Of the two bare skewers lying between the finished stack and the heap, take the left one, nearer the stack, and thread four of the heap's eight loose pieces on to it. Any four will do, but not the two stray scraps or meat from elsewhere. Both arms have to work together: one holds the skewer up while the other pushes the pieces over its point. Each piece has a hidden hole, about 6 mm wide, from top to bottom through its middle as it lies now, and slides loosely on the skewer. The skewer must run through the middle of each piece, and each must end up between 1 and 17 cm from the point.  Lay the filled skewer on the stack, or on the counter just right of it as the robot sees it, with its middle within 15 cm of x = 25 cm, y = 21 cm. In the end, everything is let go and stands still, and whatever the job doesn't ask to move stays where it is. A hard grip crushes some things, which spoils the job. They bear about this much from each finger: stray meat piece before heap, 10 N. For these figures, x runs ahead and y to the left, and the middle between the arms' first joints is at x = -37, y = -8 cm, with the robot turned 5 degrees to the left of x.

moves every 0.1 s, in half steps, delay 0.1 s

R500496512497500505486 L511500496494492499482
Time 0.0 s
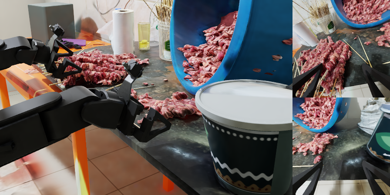C522 R504578411577539551555502416100e409573337 L442575507578536551542530415099e332571459

R502494520494502509486 L521502492488486500481
R499488549492502512478 L552508483481482497471
R493490574493504516486 L570514481479478496483
R487494574498500513493 L564518482483484497492
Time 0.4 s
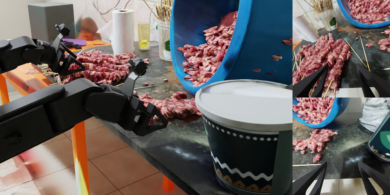C522 R503579415574549546553499415074e412573341 L446576507571541557553523418065e340573454

R484508570496500513487 L562530483482484499483
R484524560489504516487 L556542494480478502482
R483520566493502516492e529498546 L555538492482482499490e570498493
R487514563496500513486e535496534 L547536491484486501482e554494507
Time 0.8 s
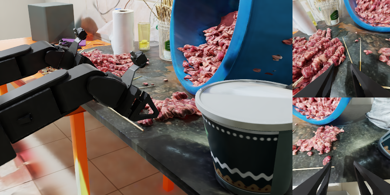C522 R501581427570558542551500414056e414574353 L457580504563546562565512425041e356574447

R492520544494498509486 L536536498489490504482
R497524531494500509493 L531532503488490502491
R496520525494502509500 L530526495488492500500
R493512530497502509500e525496516 L524520498490494500500e524494522
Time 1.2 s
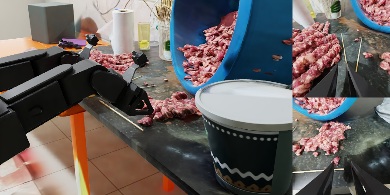C522 R499585435566564539552499415041e419574358 L463586504557552563571507430022e364573447

R495506529e530494509 L517516503494494499500e514494534
R497506519 L515506503
R507510503495500505500 L508510509496496503500
R508514501493502507500 L508512509494494501500
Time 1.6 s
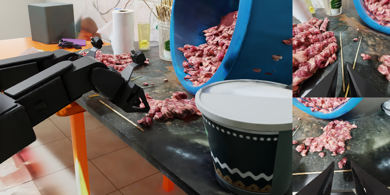C522 R497586440564567539552500415041e422573361 L466589503555554564574503433022e368572450

R511512506495502505500 L514512508492492499500e519492525
R510512508497502505500e533492500 L515514503490492500500e519492527
R505510505e531494494 L516504499
R504504501 L503502508
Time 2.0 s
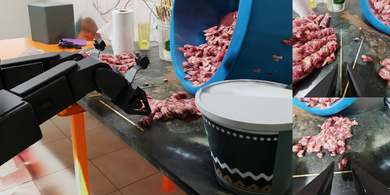C522 R498588441562570537551500414041e425572362 L468591504552557564578499437022e371571452

R505502495 L497504509
R505502495 L497504509
R503502495 L497504509
R503502495 L499500506
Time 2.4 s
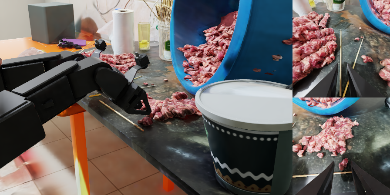C522 R498588441562570537552500414041e427572361 L468591504552557564578500437022e371571452

R504500497 L503498504
L504498499
hold
hold
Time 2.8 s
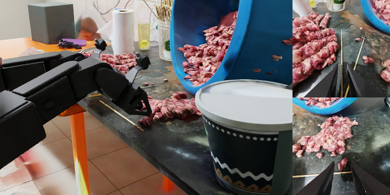C522 R498588441561570536551500414041e427572361 L468591505551557564578500437022e371571453

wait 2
R502506500 L500504500
R502512500 L500508500
R502518498 L498510500
R500518498 L498510500e495498519
R499518496e512498490 L498510500e494496525
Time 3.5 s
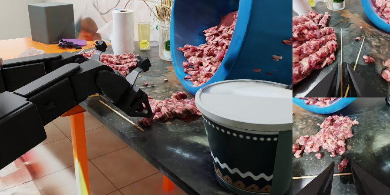C522 R499590441562570537551500414041e427572361 L468592504551558563578499437022e371571453

R497520496e514498487 L499506504
R502518498 L501504506
R500516502 L502504500
R498510502 L502504500
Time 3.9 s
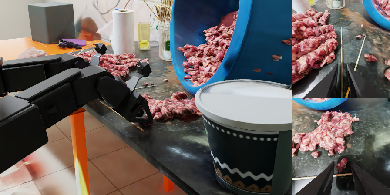C522 R499593441562570536551499414041e429572359 L468594504551558563578500437022e370571456

R496512503 L502506500e499496518
R496514503 L502510500e498496521
R496514501e508498497 L501504504
R494510501e509498496 L499506504
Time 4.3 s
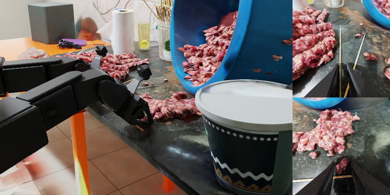C522 R499595441561570536551500414041e429572359 L468596504552558563577500437022e370570458

L500506502
L498510502
R500496502 L498510502e498496513
L498514502e499496514
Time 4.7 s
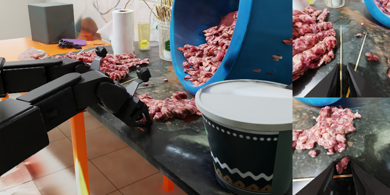C522 R499596441561570536551499414041e430571358 L468597504552557564578499437022e370570459

R500500500 L500500500500500500500
L500500500500500500500
hold
hold
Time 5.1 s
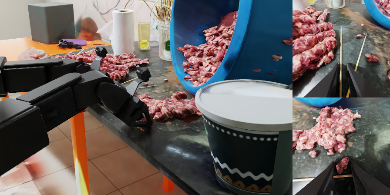C522 R499596441561570536551500414041e430571358 L469597505552556564578499437023e370570460

hold
hold
hold
R500500500500500500468 L500500500500500500478
R500500500500500500468 L500500500500500500478
